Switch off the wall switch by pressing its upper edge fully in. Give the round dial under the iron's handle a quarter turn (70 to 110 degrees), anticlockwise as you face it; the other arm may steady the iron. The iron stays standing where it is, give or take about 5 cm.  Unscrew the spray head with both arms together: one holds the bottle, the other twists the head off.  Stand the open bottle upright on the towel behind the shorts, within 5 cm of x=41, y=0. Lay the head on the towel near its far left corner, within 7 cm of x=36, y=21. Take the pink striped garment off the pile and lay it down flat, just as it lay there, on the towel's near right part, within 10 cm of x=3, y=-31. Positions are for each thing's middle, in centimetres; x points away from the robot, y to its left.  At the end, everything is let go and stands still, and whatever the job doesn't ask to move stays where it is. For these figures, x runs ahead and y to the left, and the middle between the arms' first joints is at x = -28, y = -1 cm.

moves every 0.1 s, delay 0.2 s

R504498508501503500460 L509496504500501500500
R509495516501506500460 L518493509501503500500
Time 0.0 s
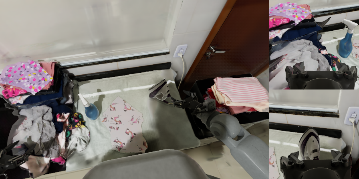C561 R558680343465556575590500543090e633629209 L372681278517560578598497480090e399650141

R516490533502511500460 L538484518502506500500e489484504
R523485546503516500460e511501545 L551479523502508500500e483479507
R523483553504517501460e510501556 L559478525502510500500
R521487553503517500464 L558477525503510500500
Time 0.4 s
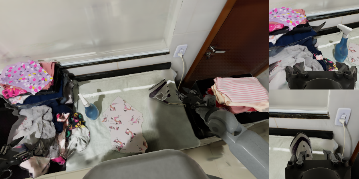C561 R566677355478554581596499526036e635630219 L384675285522558578597497474090e395647143

R519493555503517500480 L558476526503510500500e472488523
R515496556504516500495 L559475526503509500500e468478527
R512504556502510500500 L559479524502509501500
R510511556500505501500 L559480523502510501500
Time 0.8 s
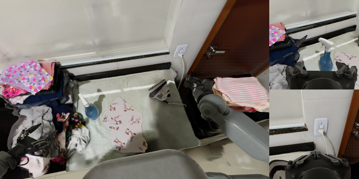C561 R577673377501549587600498499000e636632241 L406665297532554577593498463090e384643152

R513517557500504500500 L558482525502510500500
R512521557500504500500 L555486526502510500500
R510526557500504500500 L556491526502510499500
R510526557500504500500 L556495527503509498500e473489565
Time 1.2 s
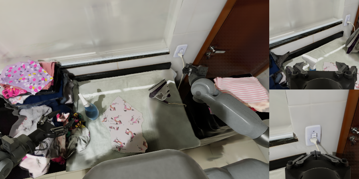C561 R581678399507549587600499492000e631635261 L429657308542552574587499451090e370636171

R509527556500504500500 L560501525502509498500e478491570
R509525555500504500500 L563506523502509498500
R506520541 L567508518502509498500
R503514528500502499500 L568511513501508498500
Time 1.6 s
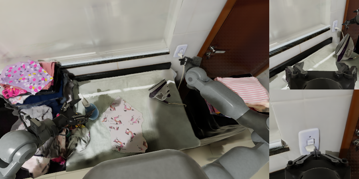C561 R586688423512548587599499486000e623638278 L456656322553547571580500440090e359633202

R501507514 L570511506501509498500
R498504505 L570511501501509498500
L566511506502509498500
L564511513502509498500
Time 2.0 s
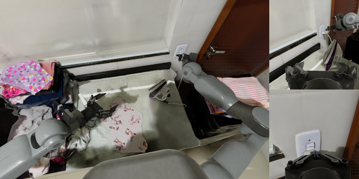C561 R586690428514548587599499485000e619640284 L480659326561544566574500432090e360633230

L558515521501507498500e530496567
L556517524501507498500e534494562
L550523529500503500500
L549526532
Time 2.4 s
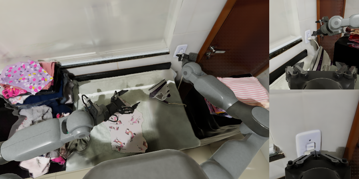C561 R586691428514548587599499485000e619640284 L506664333570539559565500424090e370635258

L548530534
L545532537
L542533539e547503537
L542533538e548500533
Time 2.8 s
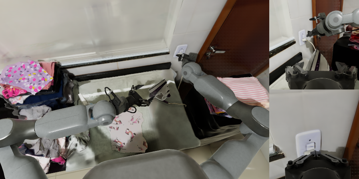C561 R586691428514548587599499485000e619640284 L525674347571539559564500423090e387637278

L531526529
L520519521
L508510511
L503504504e505495503
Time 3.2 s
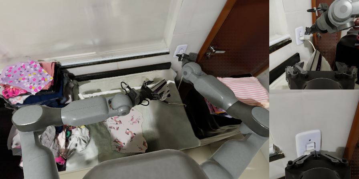C561 R586691428514548587599499485000e619640284 L538684359570540559565500424090e400638289

Le501493501
hold
hold
hold
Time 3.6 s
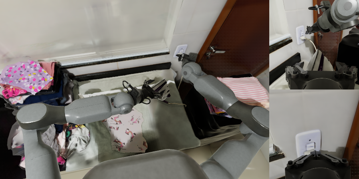C561 R586691428514548587599499485000e619640284 L539684360570540559565500424090e403638290

R500501501 L502502500
R499501503 L503502502
R499502504 L503503503
R498502504 L503503503e505492503
R498501502 L502502502e505489503
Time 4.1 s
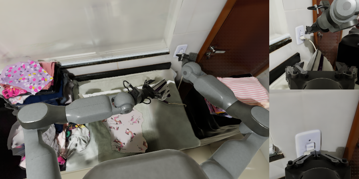C561 R586691429515548587599498484000e619640285 L540685361570540559565499424090e404637291

R498500502 L502501502
R499500503 L502502503
R499500504 L504503503
R498499504 L504502503
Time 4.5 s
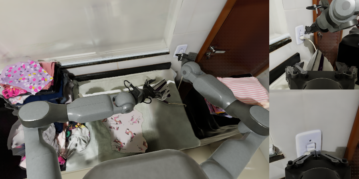C561 R586691430515548587599498484000e618640285 L541686362570540559565500424090e405636292

R498499503 L502502501
R498499503 L502502502
R499499504 L503503503e505494502
R499499504 L503503503e506493503
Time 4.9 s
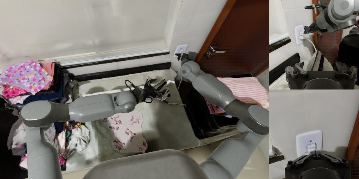C561 R586692431515548587599498484000e617640286 L542686363570540559565499424090e407635292

R498499504 L502502503
R498498503 L501501502
R498498503 L502501502
R499498504 L503502503
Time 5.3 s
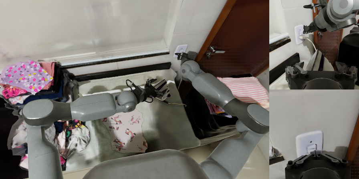C561 R585692432515548586599498484000e617640287 L543687364570540559565500424090e409635293

R499498505 L504503503
R498498505 L503503503
R498498503 L502502502
R498497502 L502502502
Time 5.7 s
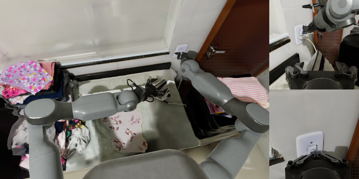C561 R585692434515548586599498484000e616640288 L544688365570540559565499424090e410635294

R499497502 L503502502
R499497503 L504503503
R498498503 L503503503
R500500500 L500500500
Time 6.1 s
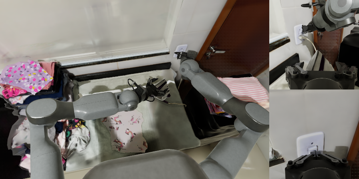C561 R585692434515548586599498484000e616641288 L545688366570540559565499424090e411635294

L500500500
R500499500
R499498499
R499498499
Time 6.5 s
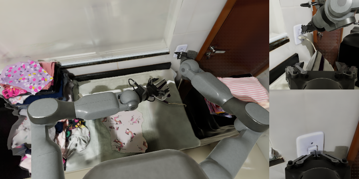C561 R585692434515548586599498484000e616641288 L546689366570540559565499424090e412635294

hold
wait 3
R499498499 L501501501
R498497498 L502501502
R499497498 L502501501
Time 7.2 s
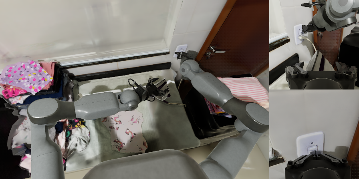C561 R585692434514548587599498485000e616640288 L546689366570540559565499424090e412636295

R499496499 L502501501
R499495499 L502501501
R499495500 L502501501
R500497501 L502501501
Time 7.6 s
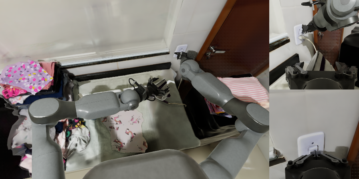C561 R584691433514548587599498485000e616640288 L546689367570540559565500424090e413636295

R500499502 L503502501500499500500
R500499503 L502501501
R500499503
R499499504
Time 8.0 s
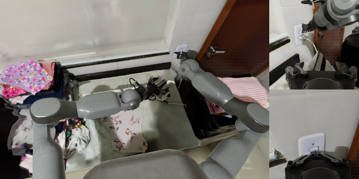C561 R585690433514548587599498485000e616640288 L547689367569540560565500424090e413636295

R498499504
R498499504
R498499504
R500500500
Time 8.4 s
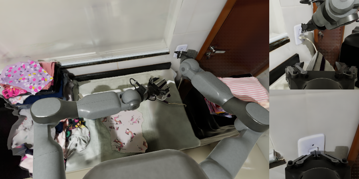C561 R585690434514548586599498485000e616640289 L547689368569540560565500424090e414636295

hold
R500499500
R499499500
hold
R499500502
R499500504
R499500505
R499500504
R500499501
hold
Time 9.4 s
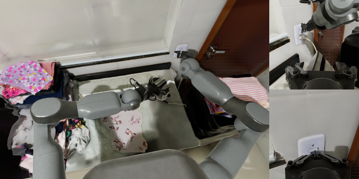C561 R585690434514548586599498485000e616640289 L547689368569540560565500424090e414636295

R500499499
hold
R499500500
R500500500
hold
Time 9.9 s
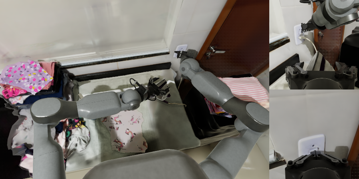C561 R584690434514548587599498485000e616640288 L547689368569540560565500424090e414636295

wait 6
R499497490500500500540 L500500499500500500460
R498494480500500500540 L500501499500500500460
R497488458500500500540 L500501499500500500460
R496482440500500500540 L500500499500500500476
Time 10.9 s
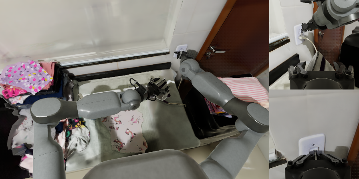C561 R583689428514548587599498485033e620639283 L547689368569540560565500424059e414636295

R495480436501498500540 L500500500500500500478
R497479440501497500537 L500500500500500500478
R498480439501497500522 L500501500500500500478
R497478438501496500509
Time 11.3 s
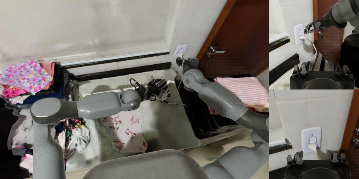C561 R581683407512548587599498488079e628636269 L547689367569540560565500424059e414636295

R495484437501495500500
R496489437502495501500
R495502437504491501500
R496513437505487500500
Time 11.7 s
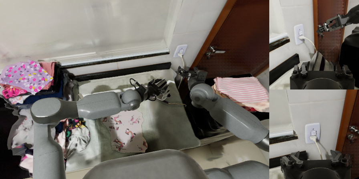C561 R578675380502544590600500498088e635631243 L547689367569540560565500424059e414636295

R499527435503486499500 L500502499
R499532435503486500500 L500503500e501496501
R496539444503487500500 L500504500e502496501
R494543453503488500500 L499506499
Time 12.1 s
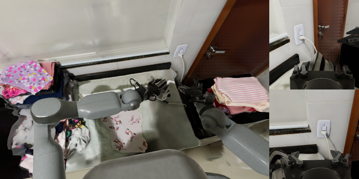C561 R574682357480535591598499521088e635624220 L547689367570539560566499425059e414636295

R483551470504490501500 L499507500
R478557484505492502500 L499509500
R466562496505491503500 L499508499
R463563503505491503500 L498508499
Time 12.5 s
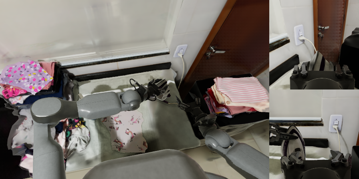C561 R568696347468526591594498533088e634622220 L548689368570538560565499424059e414636295

R469551507503494502500 L498508499
R476538508502496501500 L498508499
R486518505 L498508499
R493510501 L498508499
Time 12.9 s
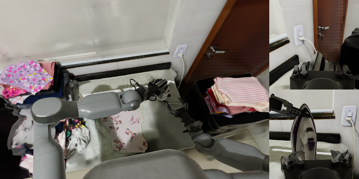C561 R557714349461518590592498540088e636630243 L548689368570538560565499424059e414636295

R499503500 L498508499
R501502500 L498508499
L498508499
L498508499
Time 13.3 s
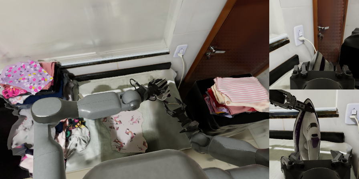C561 R556716349460518590591498541088e635632249 L548689368570538560565499424059e414636295

L498508499
L498508499
R499501509499502506500 L498508499
R497502518498504513500 L498508499
R492502522498503515500 L498508499
R491501522499502514500 L498508499
R493501522499503515500 L498508499
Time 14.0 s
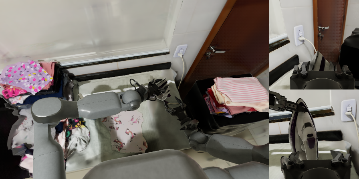C561 R556717355462517591592513536088e634635253 L548689368570538560565499424059e414636295

R495506519499504516500 L498508499
R496508512499503511500 L498508499
R498508508499502507500e499522494 L498508499
R502510504 L498508499
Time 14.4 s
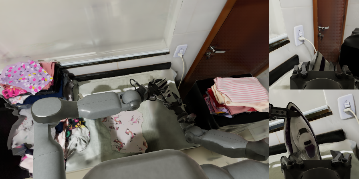C561 R553715363463512592590528533088e633640255 L548689368570538560565499424059e414636295

R503510502 L498508499
R503507504 L498508499
R502505505 L498508499
R503504504 L498508499
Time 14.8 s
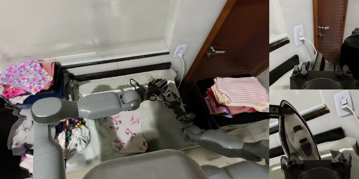C561 R553718365462511592589530533089e633645254 L548689368570538560565499424059e414636295

R505503504 L498508499
R505501504502500493500 L498508499
R504500504505500486500 L498508498
R504499504506500484500 L498508498
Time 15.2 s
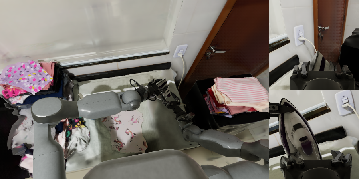C561 R553719365461511592591523535090e633646254 L548689368570538560566499424059e414636295

R504499504505500485500 L498508498
R503498504505499484500 L498508498
R503497504505499484500 L498508498
R503497505506499484500e500503496 L498508498
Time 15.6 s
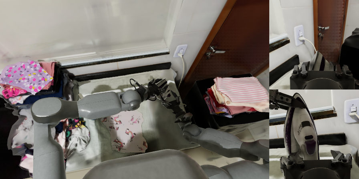C561 R552719366462511592592499539090e632647254 L548689368570538560566499424058e414636295

R503496505506499484500e500503496 L498508499
R503496504506500485500 L498508499
R502497504506500485500 L498508498
R502496505506499485500 L498508498
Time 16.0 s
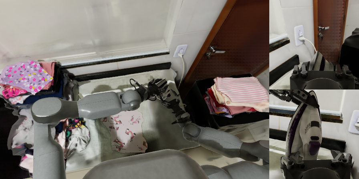C561 R551718366462512592589478540090e632648253 L548689368570538560566499424058e414636295

R501496505506499485500 L498508498
R501495505506499484500 L498508498
R501495505506499484500 L498508498
R500494504506498485500 L498508498
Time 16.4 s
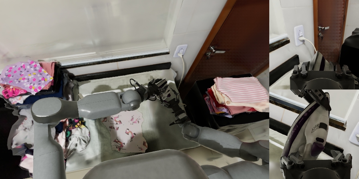C561 R551718367462512592580455539090e632648254 L548689368570538560566499424058e414636295

R500493504506498485500 L498508498
R501495504504499491500 L498508498
R502496503 L498508498
R502496502 L498508498
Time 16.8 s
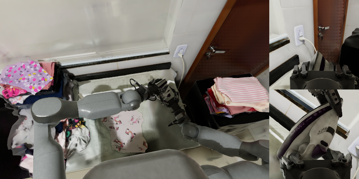C561 R550717368462512592569438537090e632648254 L548689368570538560566499424058e414636295

R502496502 L498508498
R502496502 L498508498
R502497502 L498508498
R502497502 L498508498
R502497502 L498508498
R499500502 L499506499499502502523
R497504502 L501503500499504502523
R494504500 L500500500500503501519
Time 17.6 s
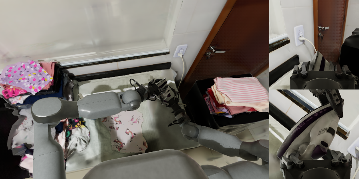C561 R551717368462512592569437536090e632648254 L548690368571539559564499423068e414635295

R490505496 L500494503501501500506
R492504491 L500495501
R495504488 L499497501
R504504470488502521500 L496496498
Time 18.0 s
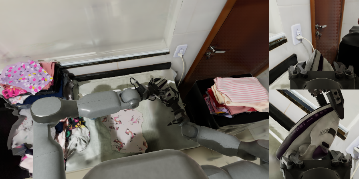C561 R550716369463510592569437534089e632648254 L548690367572540557562500422080e414635295

R512504453479506541500 L492494495
R510505457482504533500 L486491490
R506507470488502519500 L482489487
R504504478490501515500 L482488486
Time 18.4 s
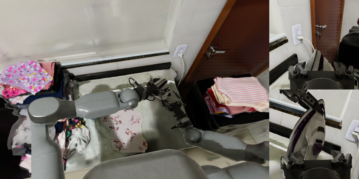C561 R555715356465515592590480538089e634638252 L544688365572540557563500422080e410633294

R502504478490501516500 L484489486
R500503485494500509500 L491492491
R497505491498499502500 L497496496
R496504495 L500498499
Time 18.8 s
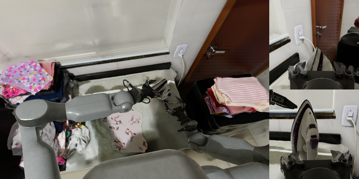C561 R558715351464518592593498537089e635632251 L539685361572540557563500422080e404631291

R496504496
R496504496 L500498501
R496504496 L500498501
R497503497
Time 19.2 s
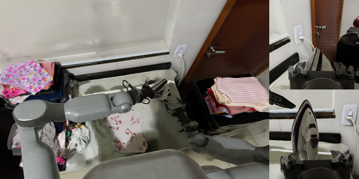C561 R558715350464518592593498537089e635632251 L539685360572540557562500422080e404631291

R498502498
R499501499
hold
hold
